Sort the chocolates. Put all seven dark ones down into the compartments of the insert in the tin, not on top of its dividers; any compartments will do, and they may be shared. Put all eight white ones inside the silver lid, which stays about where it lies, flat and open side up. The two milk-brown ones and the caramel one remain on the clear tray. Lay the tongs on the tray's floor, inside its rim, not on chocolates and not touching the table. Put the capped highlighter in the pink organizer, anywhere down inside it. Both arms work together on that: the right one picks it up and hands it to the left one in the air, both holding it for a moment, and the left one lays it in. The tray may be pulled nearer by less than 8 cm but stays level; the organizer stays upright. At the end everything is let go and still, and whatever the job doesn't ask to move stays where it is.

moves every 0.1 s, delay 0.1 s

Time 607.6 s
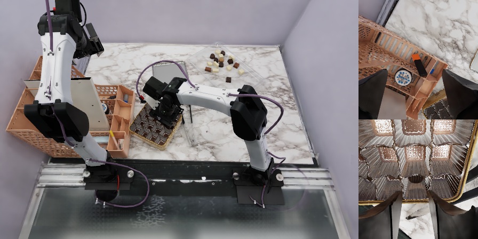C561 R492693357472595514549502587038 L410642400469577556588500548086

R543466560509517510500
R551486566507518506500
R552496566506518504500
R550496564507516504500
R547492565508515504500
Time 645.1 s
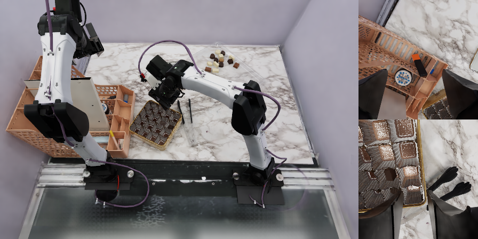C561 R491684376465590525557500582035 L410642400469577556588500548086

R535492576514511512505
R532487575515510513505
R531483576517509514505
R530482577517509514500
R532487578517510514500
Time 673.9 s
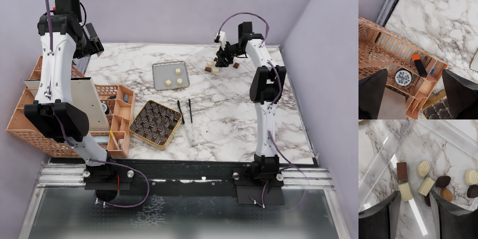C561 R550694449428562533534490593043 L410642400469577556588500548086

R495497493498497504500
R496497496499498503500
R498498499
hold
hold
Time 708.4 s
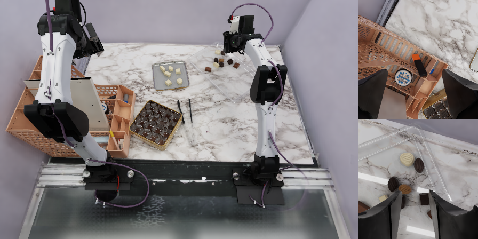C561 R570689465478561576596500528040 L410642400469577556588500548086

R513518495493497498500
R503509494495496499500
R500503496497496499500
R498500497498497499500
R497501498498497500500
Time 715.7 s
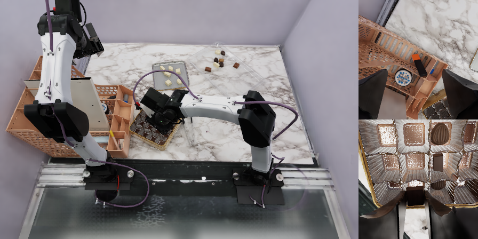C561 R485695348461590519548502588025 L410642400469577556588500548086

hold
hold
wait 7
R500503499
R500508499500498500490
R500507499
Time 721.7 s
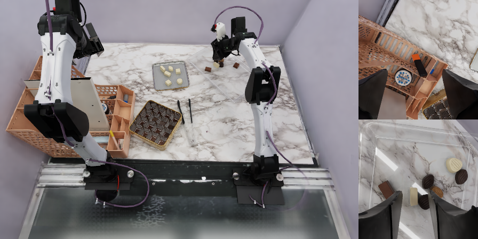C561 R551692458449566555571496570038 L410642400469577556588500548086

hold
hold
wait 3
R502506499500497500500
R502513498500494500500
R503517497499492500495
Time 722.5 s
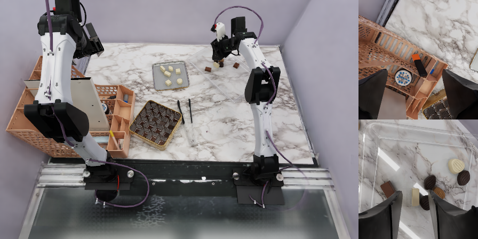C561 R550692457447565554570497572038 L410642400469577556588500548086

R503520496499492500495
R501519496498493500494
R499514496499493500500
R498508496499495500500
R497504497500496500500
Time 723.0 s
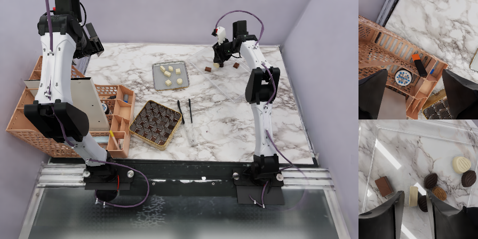C561 R551698457443566549565499576032 L410642400469577556588500548086

R498500498
R499498499
hold
hold
R499504499499499500500
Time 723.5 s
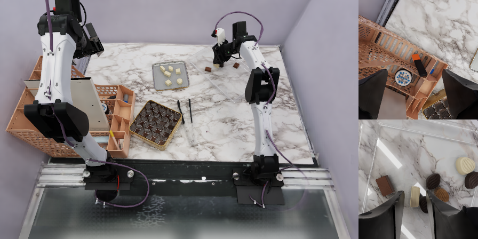C561 R551699457442566548563499578032 L410642400469577556588500548086

R500509498
R500514498497500500500
R500519497496500500500
R500522497496500500500
R500522497496500499500
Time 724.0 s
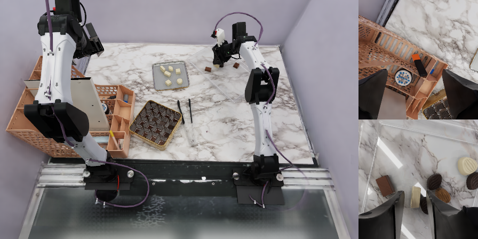C561 R551701456442566547563500578032 L410642400469577556588500548086

R500515498
R501511498
R500508499
R500506499
R500506499
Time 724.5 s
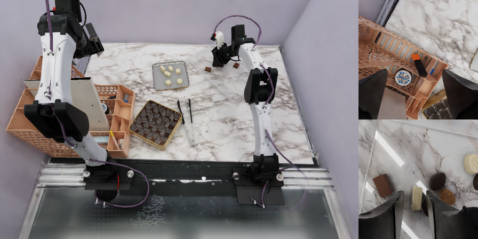C561 R551704456442567545562501578032 L410642400469577556588500548086

R500506499
R500505499
R500505499
R500503499
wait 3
R501501499500501500468
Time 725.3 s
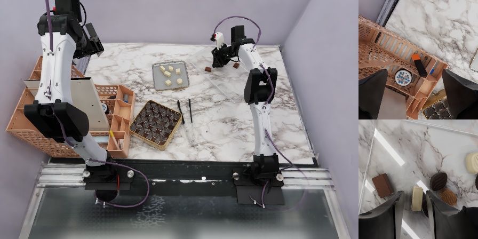C561 R551705456442568545562502578032 L410642400469577556588500548086

R501501499500501500468
R501501500500501500480
R501500499499501500488
R501500499499501500488
R501500499499501500488
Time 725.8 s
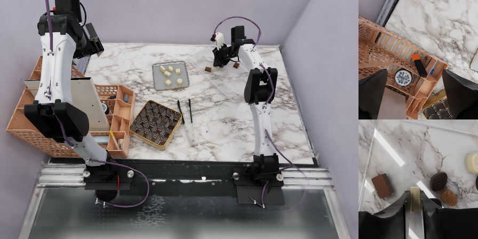C561 R551706456441567545562502578013 L410642400469577556588500548086

R501484501502501500490
R500468502506500500490
R496449502509500501490
R491432501512500501490
R469431496512500502490
R448438489511500503490
R426454481508499503490
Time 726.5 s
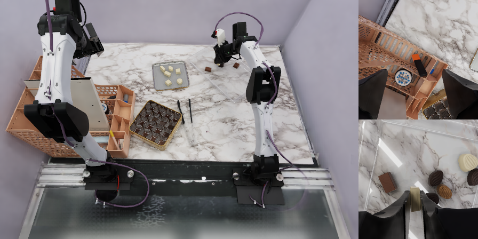C561 R550697454443567548563499577013 L410642400469577556588500548086

R413467478506499504490
R413476479505500504490
R420478481504503504490
R426476483505504505490
R427474485505505505490
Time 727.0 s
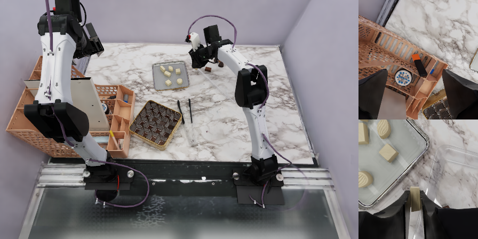C561 R518696443441568544559500581013 L410642400469577556588500548086

R425477484505505506490
R423482483504505506490
R424485486504504506490
R426492488503504506490
R445506491500504503490
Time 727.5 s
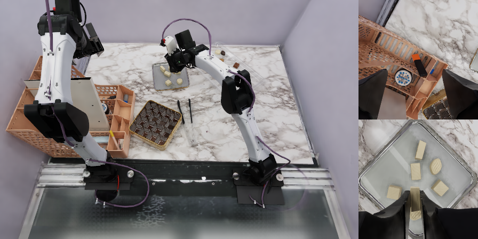C561 R488693433439565545559500581013 L410642400469577556588500548086

R463517492498505501490
R484523496496505499490
R495522500496504498490
R499514505498504499490
R498507506
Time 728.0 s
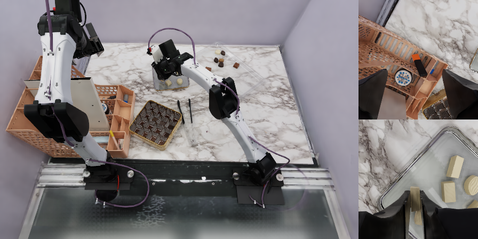C561 R476703429441568543560502580013 L410642400469577556588500548086

R498499505
R498494506
R498494506
R498494506
R497494505
R497494505
R497494505
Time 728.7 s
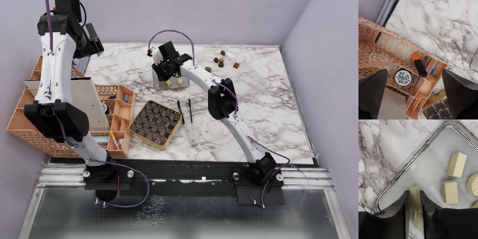C561 R477705429442569543562503579013 L410642400469577556588500548086

R497494505
R498495504
R498496503
R498496502
R499497501
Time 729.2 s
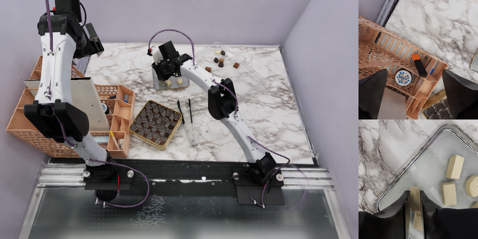C561 R476704430442568544562502578013 L410642400469577556588500548086

R499497501
R500498501
R500498501
hold
R499498500
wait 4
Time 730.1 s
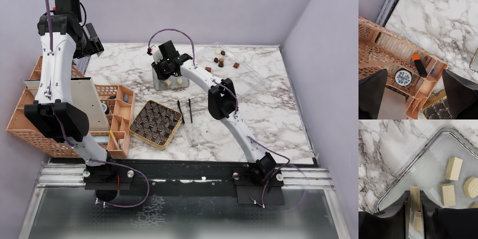C561 R476704430441567545562502578013 L410642400469577556588500548086

hold
R501500500499500500514
R501501500499500499514
R501501500499499499513
R501506497
R504511495497499497500
R503511495497499498500
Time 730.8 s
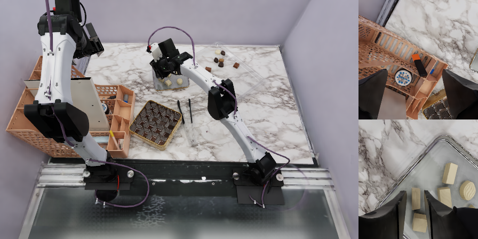C561 R475701431440566546562502578026 L410642400469577556588500548086

R502507497
R501487498501500501500
R500469499504500503500
R505449503507502505500
R511426509510504508500
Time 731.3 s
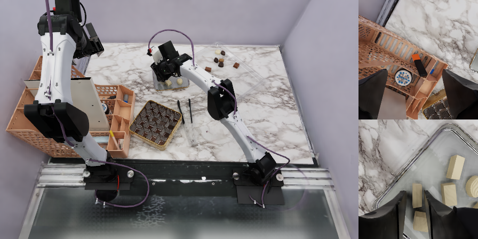C561 R476705429442569544562503578026 L410642400469577556588500548086

R530420520510511509507
R547423530510517509507
R567440538507524507511
R579457541504529505506
R583471540502530503508
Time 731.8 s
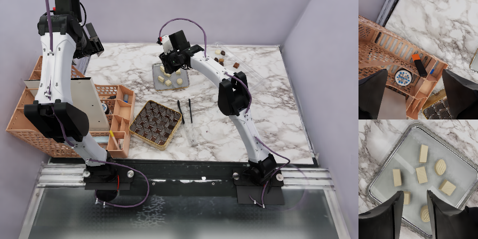C561 R492691434447567553573503569036 L410642400469577556588500548086

R581477536501530503505
R579479534501529503506
R578478533502529503500
R578481532502529502500
R580487530501529502500
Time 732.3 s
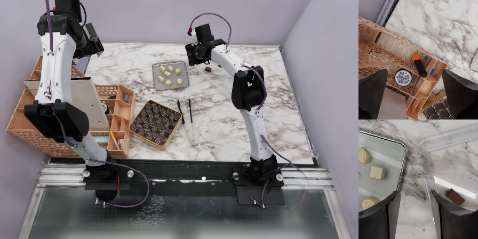C561 R525693446470570564592504538044 L410642400469577556588500548086

R577493528501528501500
R574498527500527501500
R559500523500523500500
R546503520500519500500
R530505512499514500500
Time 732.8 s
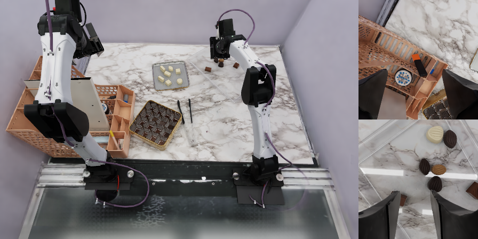C561 R554694455492571570600504507044 L410642400469577556588500548086

R520503507499510500500
R509497505501506500500
R505492504502504500500
R502490504503503500500
R502490504503503500500
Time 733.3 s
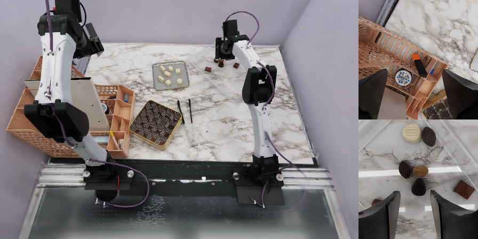C561 R560697456498573568600504499044 L410642400469577556588500548086

R502490504503503500500
R502490505503503500500
R501491504503502500500
R501491504
R501496502
R500496502
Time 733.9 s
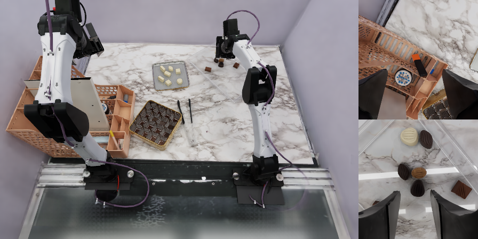C561 R561696457500572569600504496044 L410642400469577556588500548086

R499496502
R499496502
R500497501
R500498501
hold
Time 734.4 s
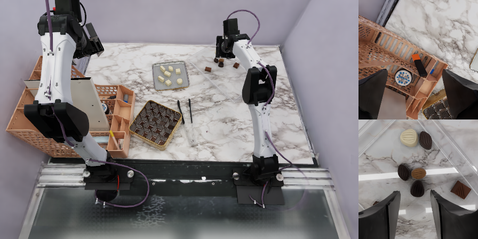C561 R561695457500572569600504496044 L410642400469577556588500548086

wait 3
R500511500498500500500
R502524499495500499500
R502533498494500499500
R501542496492500499500
R500542494492500498500
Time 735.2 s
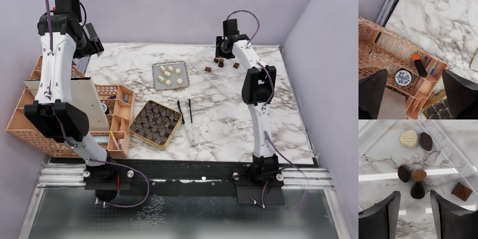C561 R561697457500572569600504496044 L410642400469577556588500548086

R500537494492500499500
R501527495494500499500
R502520496495500499500
R501515497496500499500
R500512497497500500500
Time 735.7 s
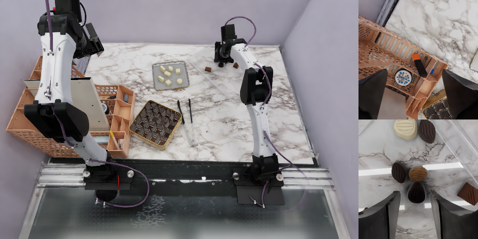C561 R561705457501575566600503496044 L410642400469577556588500548086

R500513496497500500500
R501514495496500499500
R500514495496500499500
R500513496496500499500
R501509496
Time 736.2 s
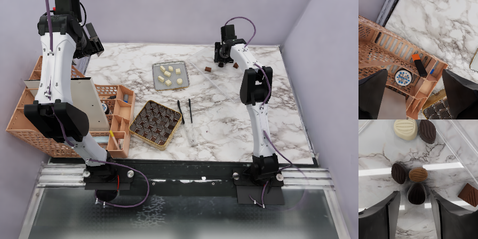C561 R561706456501576565600503496044 L410642400469577556588500548086

R501502498
R501498499
R500498499
hold
hold
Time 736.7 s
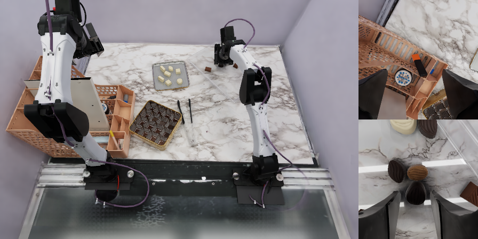C561 R561708455501578563600502496044 L410642400469577556588500548086

hold
hold
hold
R500500501501500500460
R500500501501500500460
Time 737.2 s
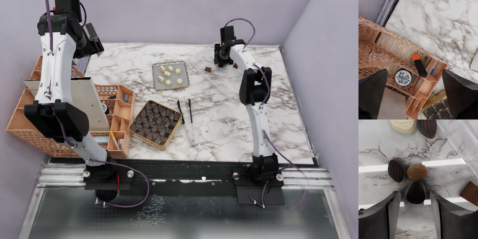C561 R561708455501578563600502496038 L410642400469577556588500548086

R500500501501500501468
R500500501501500501472
R500500501501500501472
R499500500501500500472
R498483501503500501490
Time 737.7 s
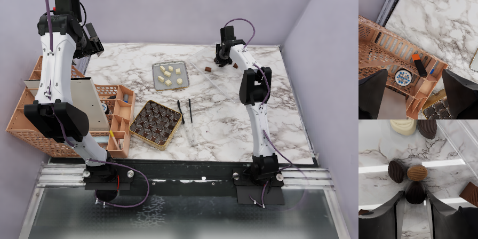C561 R561708456501577563600502496029 L410642400469577556588500548086

R498467501505499501490
R495449497507500502490
R492432495510500502490
R482430482508502503490
R472434471506504503490
